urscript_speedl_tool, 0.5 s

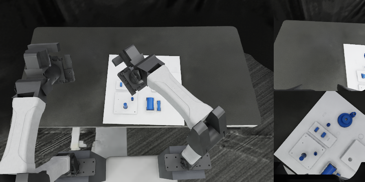R 8 745 330, -22 93 30, 79 -1 61, 50. L -290 684 364, -4 67 74, 100 -1 6, 74. Camera 909, 0 92 39, 100 -1 0

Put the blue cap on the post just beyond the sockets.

speedl(in_tool([-0.001, -0.001, -0.002, 0.00, 0.00, 0.00]), a=5) # right
rq_move(83) # right
speedl(in_tool([0.000, 0.000, 0.000, 0.00, 0.00, 0.00]), a=5) # left
rq_move(2) # left
